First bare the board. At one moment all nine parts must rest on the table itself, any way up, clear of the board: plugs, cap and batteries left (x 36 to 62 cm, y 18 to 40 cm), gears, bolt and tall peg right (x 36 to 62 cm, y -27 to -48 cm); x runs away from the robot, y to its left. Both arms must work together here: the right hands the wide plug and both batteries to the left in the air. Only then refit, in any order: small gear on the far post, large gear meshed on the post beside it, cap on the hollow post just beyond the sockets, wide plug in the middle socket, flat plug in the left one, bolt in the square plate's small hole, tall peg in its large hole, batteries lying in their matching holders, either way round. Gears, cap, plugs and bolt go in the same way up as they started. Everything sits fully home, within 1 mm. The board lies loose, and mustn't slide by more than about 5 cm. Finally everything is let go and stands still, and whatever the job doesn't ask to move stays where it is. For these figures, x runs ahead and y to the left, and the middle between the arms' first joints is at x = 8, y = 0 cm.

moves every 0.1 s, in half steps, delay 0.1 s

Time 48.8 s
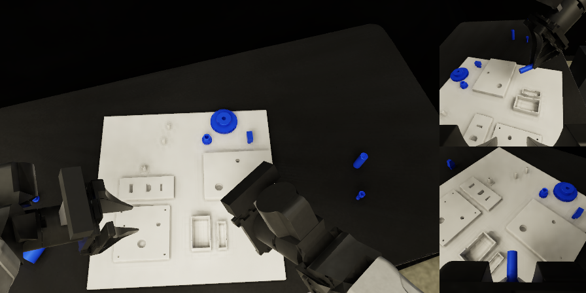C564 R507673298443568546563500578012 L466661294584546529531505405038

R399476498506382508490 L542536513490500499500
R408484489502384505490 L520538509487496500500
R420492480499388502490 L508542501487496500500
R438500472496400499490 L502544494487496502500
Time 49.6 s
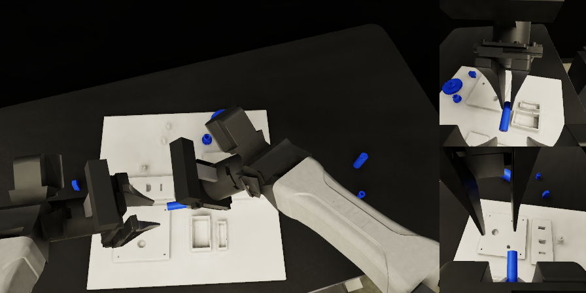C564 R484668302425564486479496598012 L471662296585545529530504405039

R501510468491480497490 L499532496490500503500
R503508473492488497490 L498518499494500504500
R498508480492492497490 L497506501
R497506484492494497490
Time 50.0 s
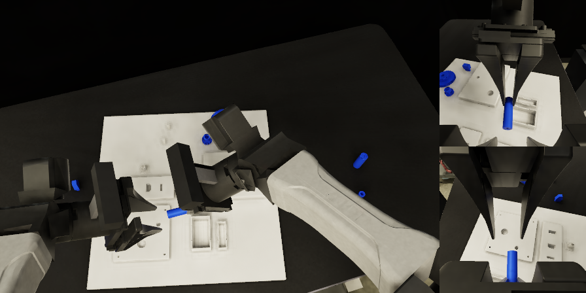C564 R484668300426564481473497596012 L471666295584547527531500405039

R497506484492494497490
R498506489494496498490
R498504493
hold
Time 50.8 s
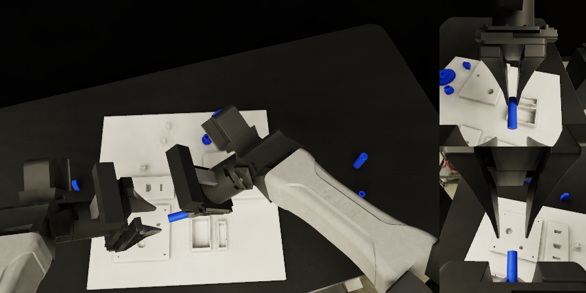C564 R484669299427564478471501596012 L471666295584548527531499405039

L501496503
hold
hold
hold
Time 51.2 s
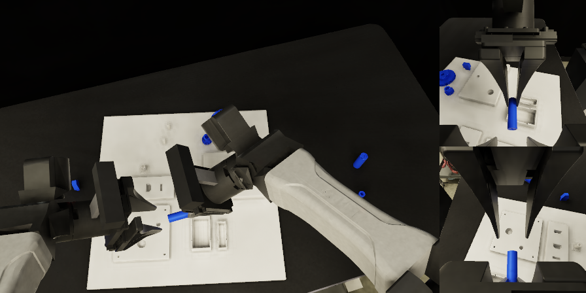C564 R484669299427564478471501596012 L471666296584548527531500405039

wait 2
L509506503499500502500
L519510507498500506500
L530514511497502509500
L534516516497500509500
L528512523499498508500
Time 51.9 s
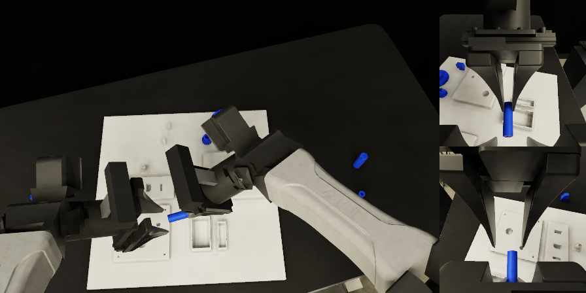C564 R484669299427564478471501596012 L475667295583551523528498404039

L519508524502494505500
L507502524504492501500
L499498521504492499500
L497498516504494499500
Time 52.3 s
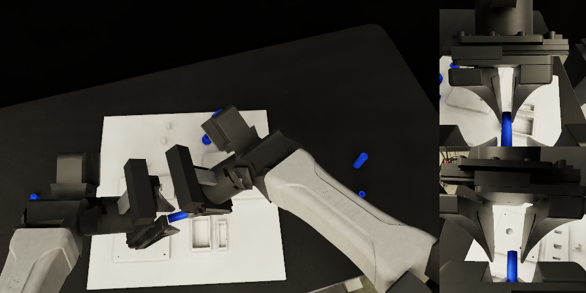C564 R484669299427564478471501596012 L479669296582553522528498404039

L498500512
L499500510
L497500509
L497500508
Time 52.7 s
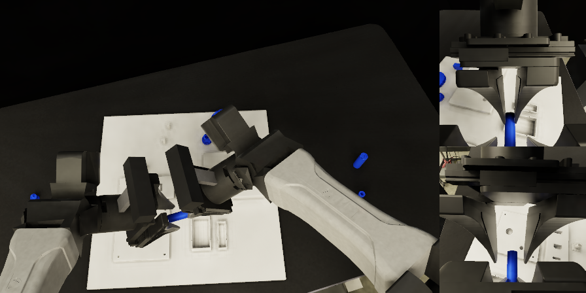C564 R484669299427564478471501596012 L479669297582553524528499404039

hold
L498504499
L499504496
L498506495
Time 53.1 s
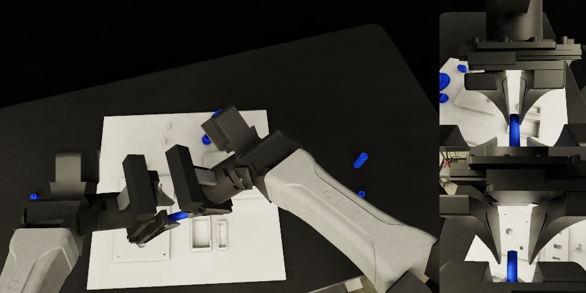C564 R484669299427564478471501596012 L479668299581552525530500404039

L498504493
L499502496
hold
hold
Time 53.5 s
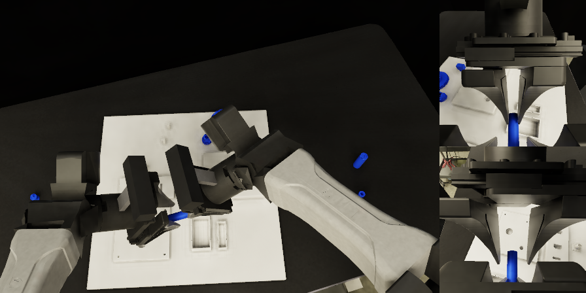C564 R484669299427564478471501596012 L479669298581552525530500404039

L499498497500500500478
L499498497500500500478
L501498498500500500474
L501498498500500500488
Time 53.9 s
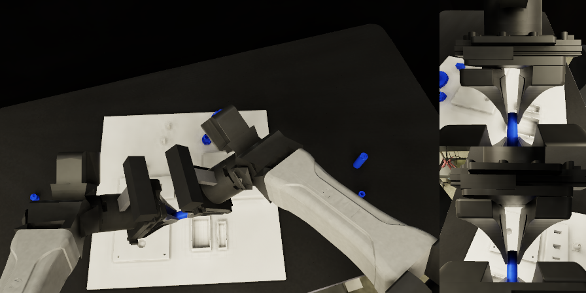C564 R484669299427565478471500596012 L479669298581553525530499404012

L501498498500500500489
L501498498500500500489
L501498498500500500489
hold
R502500501500500500525 L500498500
R502500501500500500525 L500500500
R502500501500500500523
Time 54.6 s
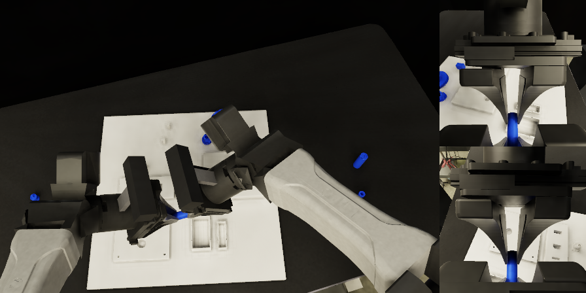C564 R484669299427565478471500596035 L479669298581553525530499405012

R503498499
R520500505 L482496498
R536500511 L464496494
R558502521500508500495 L421498483501492498490
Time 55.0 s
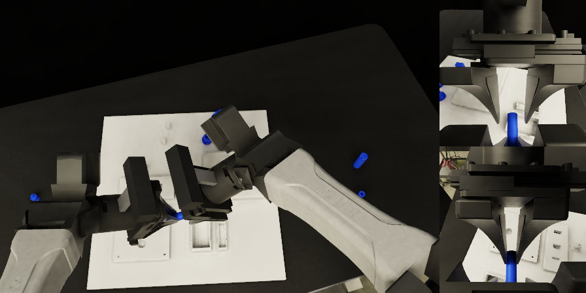C564 R484669299427564478471499596037 L478670297581553525530499405012

R580504531498516499495 L380500474503484499490
R580508537497540501500 L349500472503470497490
R569506539501560504500 L342498467506460494490
R552494552506580508500 L344494472509456493490
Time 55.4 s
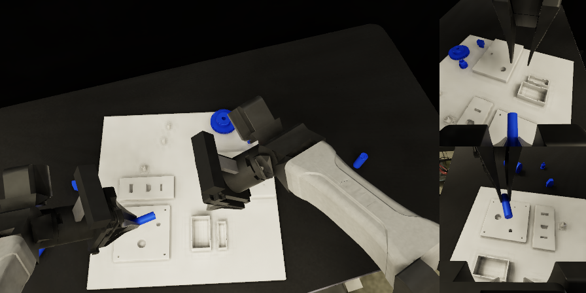C564 R495673305424564488486502599032 L453673294574555539548498412012

R542484580513596511500 L346492479511454493490
R541480601517608512500 L343490493517454495490
R546484610516616514500 L340490496518454496490
R551486609514620514500 L337490500518452498490
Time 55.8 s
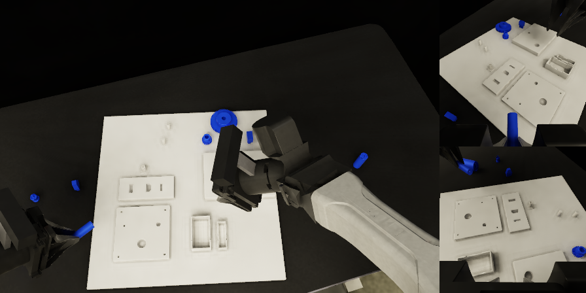C564 R500674314425562523529499596032 L425674289560554560572497430012

R557486609514624515500 L334494501516450497490
R560484606514624515500 L344502502515452495490
R564484601516624516500 L354512506511456493490
R562492590514620515500 L392542513511470493490
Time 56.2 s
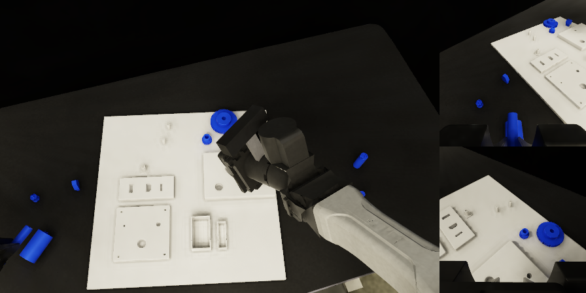C564 R506674328444558559571497571032 L403675286542551575587500451012

R563508580508616513500 L423564519510480497490
R560526566505600510500 L456572523511490500490
R553520559507584509500 L479580518509496499490
R540516542508560507500 L489564513507500498490
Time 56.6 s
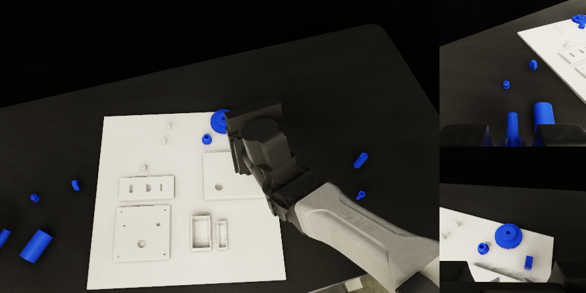C564 R513678339480554582597498524032 L392686286533550580593499463012

R529516527509540505500 L487546512506500500490
R518508515508524503500 L487522512508502501490
R512502508508516503500 L490512511506502500490
R509498505506512502500 L493512508
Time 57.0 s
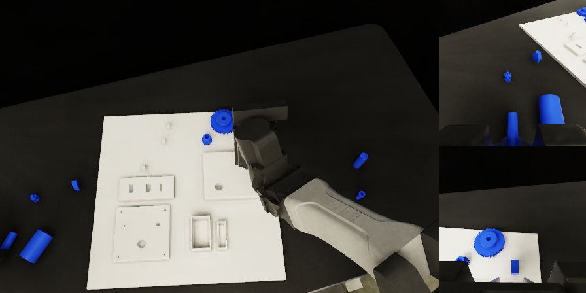C564 R515680343491552585599499511032 L391690287532549581593500463012

R508500501504508501500 L495514507
R509504499503508499500 L495512507
R510506497501508498500 L495512507
R510508497501506498500 L496506505
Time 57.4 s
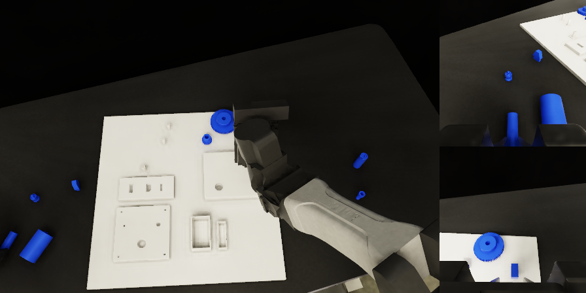C564 R515679343492550586600500509032 L391692287533549581593499463012

R508510496 L496500505
R508510496 L496500505
R506512494 L497500503
R505512493 L495500502
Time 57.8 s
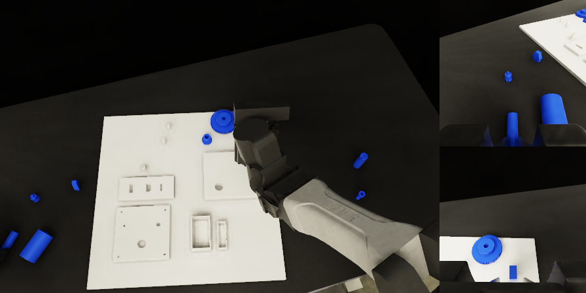C564 R516678344494549587600500507032 L391692287534547581592499462012

R505510493
R501506496
R501504498
hold
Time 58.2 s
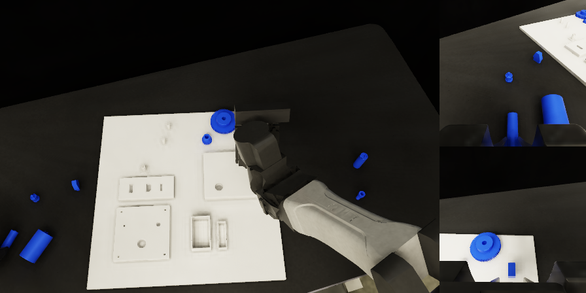C564 R516679343494550587600500507032 L391692288534547582592499462012

hold
R501510509 L500502500
R502518518498496499500 L502504501499500502490
R501528526 L502506501
R496530528501492503500 L502510501
R496520530503492503500 L502508501
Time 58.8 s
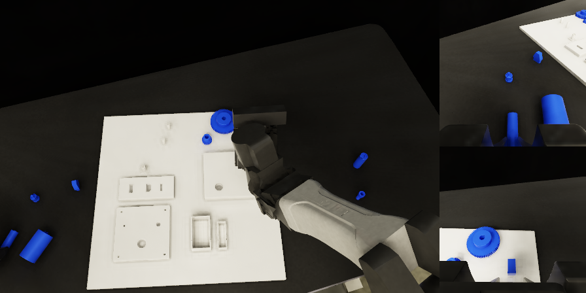C564 R516686343496552585600498507032 L391692288534547582592499462012

R496510528505492504500 L502508501
R494498523505492504500 L502508501501500503524
R491490518505492504500 L502506501501500503524
R495486515506492502500 L504504501499500502522
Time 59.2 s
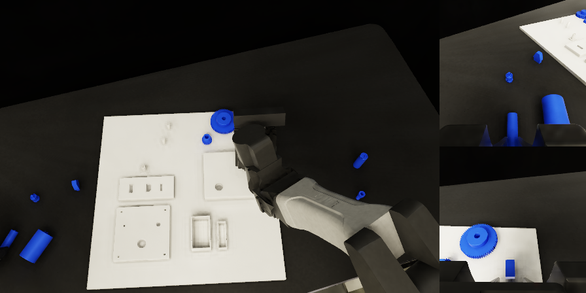C564 R516689345495552585600499507032 L390692288534546582592500462034

R495486513504494501500 L504502499
R498488512504494501500 L504490495
R498490512502494501500 L503478492
R499490510502494501500 L503454491
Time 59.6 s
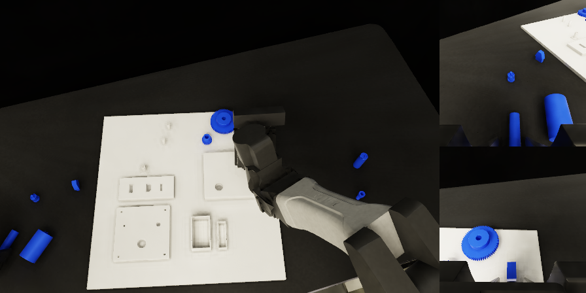C564 R516689346494551586600499508032 L390692288533547582593501462035

R499492508 L504430489
R495492507 L501420492
R494492504 L496416492505500504500
R496492505 L498432493505500504500
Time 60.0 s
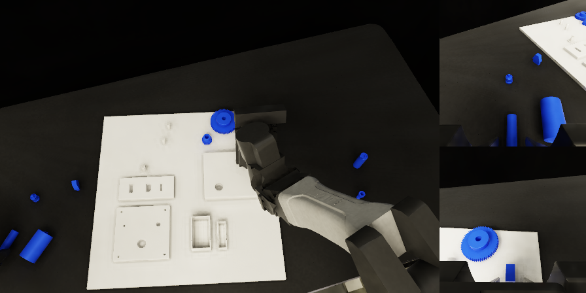C564 R516689346492551586599499510032 L390687288534548581592499462035

R496492505 L501452490
R496492505 L503462492
R496492505 L504464495
R497494503 L501462496
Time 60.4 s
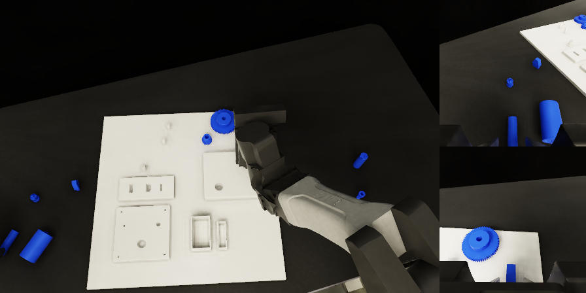C564 R516688347492551586599499510032 L390686287534548581593498462035

R499496502 L501462496505502504500
L499464497505502504500
L498472499505502504500
L500486500
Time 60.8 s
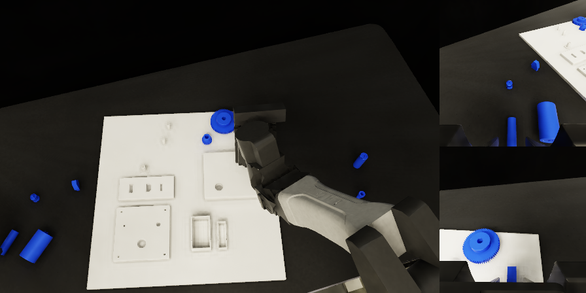C564 R516688347492551586599499510032 L389681287533547582593501462035

L504498499
L506502500
L506502502
L504502501
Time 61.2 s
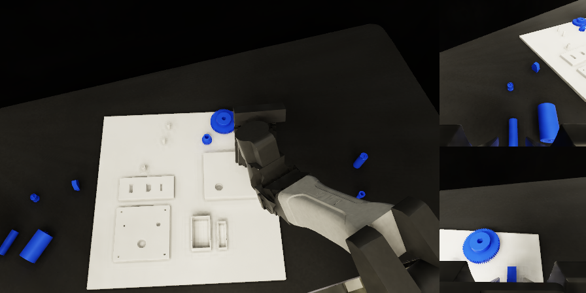C564 R516688347492551586599499510032 L390681286533548581592501462035

L504502501
hold
hold
hold
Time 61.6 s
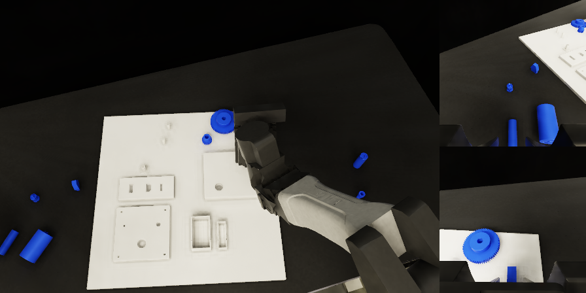C564 R516688347492551586599499510032 L390680287534547582592501461035

hold
hold
R500500500500500500482
R500500500500500500482
R500500500500500500479
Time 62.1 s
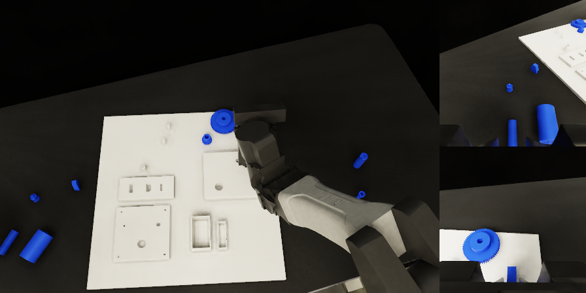C564 R516688347492551586599499510011 L390680287534547582592501461035

R500502500500500500489
R500502500500500500490
R500500500500500500491
R500502500500500500491
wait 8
R500488500 L502488501
R500476500 L506472502
R501440498 L530446504500508500500
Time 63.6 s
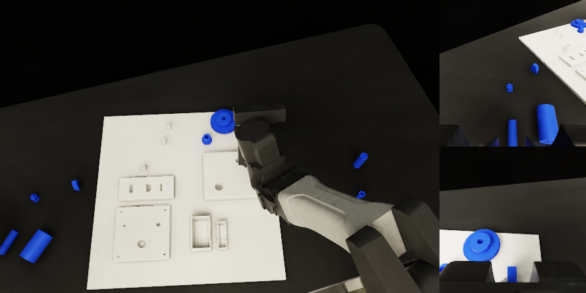C564 R516687347491550586599500510010 L390680287534547582592501461035

R501406496 L551422505498516499500
R493392476499484497491 L599416509499532502500
R484386460500470500491 L638420517501548504500
R467422431499442497491 L671438514501558503500
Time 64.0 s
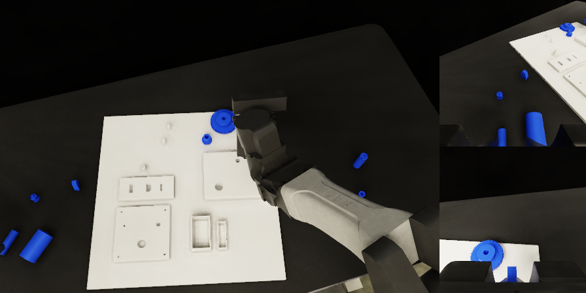C564 R514677348489549587599501513010 L398674288541548578589500454035

R454462409494420492491 L681452509497562501500
R444498389492400487491 L678458506497560501500
R443520374491390484491 L673454504499560504500
R440522369492386487491 L668450504501560504500
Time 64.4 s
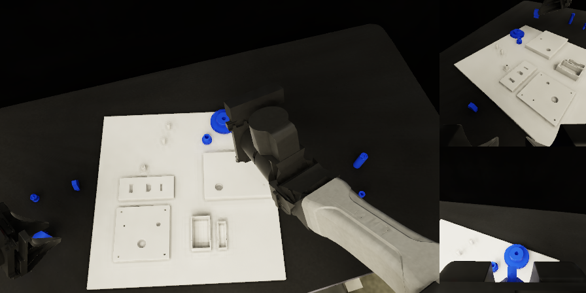C564 R504667338453546575585500553010 L431671291566549556565498424035

R439514366493384489491 L665446507502560505500
R436508363496382492491 L655450506503552503500
R436506357496380492491 L644460506501546503500
R439498360498380495491 L618478508497530501500
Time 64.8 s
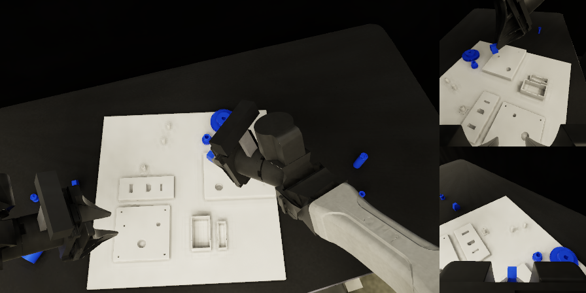C564 R494669322423550539544499590010 L458665293580549534538501408035

R435488365499382497491 L597488515497518501500
R444498376497392497491 L564498516496506501500
R453514375492404493491 L543500524
R477524392488426492491 L518502521499494504500
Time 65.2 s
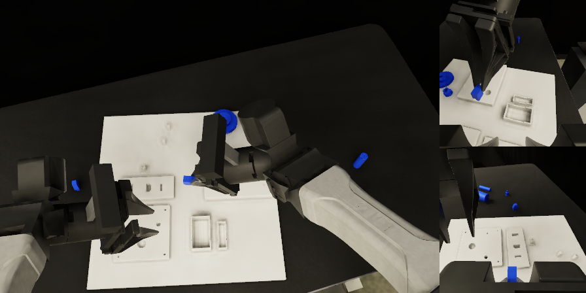C564 R483664309412548498494494600010 L472663294584549525528501404035

R493524411486446491491 L505504517499494504500
R506518436488468492491 L497508509496494505500
R508512454489480494491 L496510505496496505500
R506510464491488495491 L496510505496496505500
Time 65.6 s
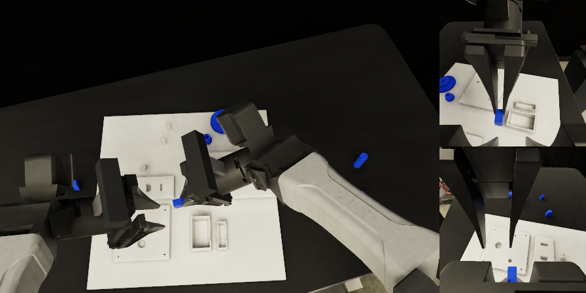C564 R482666302416550479475497597010 L473662296584548526530501404035

R504508472493492495491 L497510503496498505500
R502506475493494495491 L497510503496498505500
R502508475493494495491 L499508502
R503506480493494495491 L499506502
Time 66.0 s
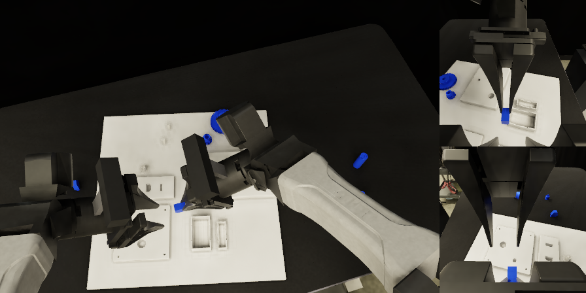C564 R482666300417550477472498596010 L473663296583550527531501405035

R502504488
R502502494
L499496502
L499494502
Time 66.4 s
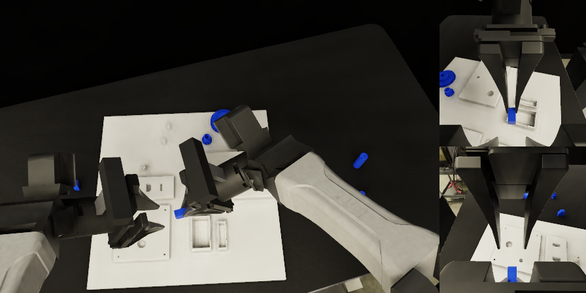C564 R482667298418551474470501596010 L473664296582550526531500405035

L502494501
L502494501
L500494500
L500494500
hold
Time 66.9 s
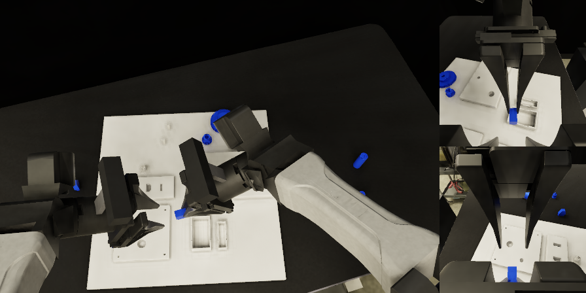C564 R482667298418551474470501596010 L473663296582550527531501405035

hold
L501500496
hold
L511506500
L518512504499500497500
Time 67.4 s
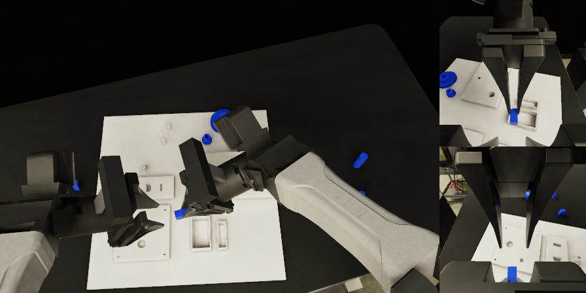C564 R482667298418551474470501595010 L473663296582550527531500405035

L530518506
L536524513499500496500
L532528511
L526528511
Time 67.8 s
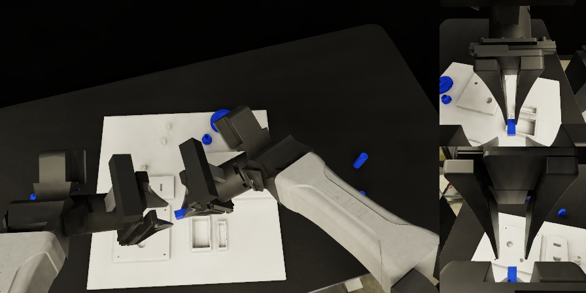C564 R482667298418551474470501595010 L478664297583549525529500404035

L514524507
L506520506
L499520504
L497522501
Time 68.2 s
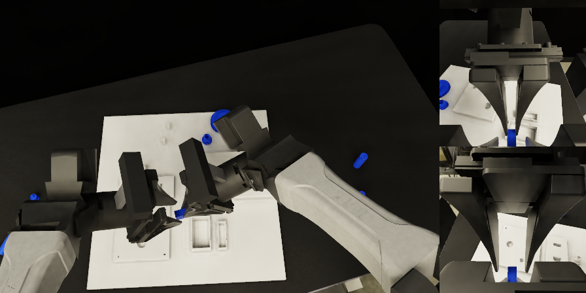C564 R482667298418551474470501595010 L480664298584548525529499404035

L498522499
L498518499
L497510501
L499504504
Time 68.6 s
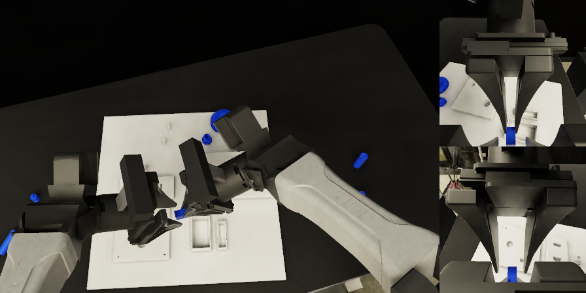C564 R482667298418551474470501595010 L480667298583549526530498405035

hold
hold
hold
hold
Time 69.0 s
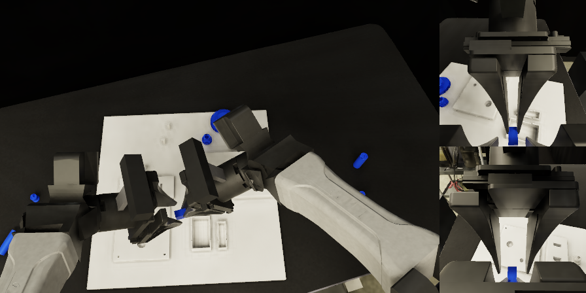C564 R482667298418551474470501595010 L480667298583549526530499405035

L499502497498500499479
L499502497498500499479
L501500498498500499478
L501500498500500500490
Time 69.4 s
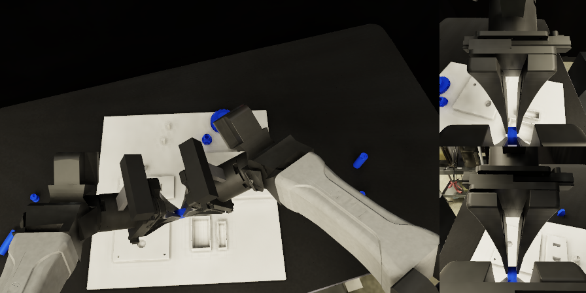C564 R482667298418551474470501596010 L480667298583549526530499405010

L501500498500500500491
L501500498500500500491
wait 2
R500500500500500500525
R503500499498500499525 L500500500
R501500498498500499522
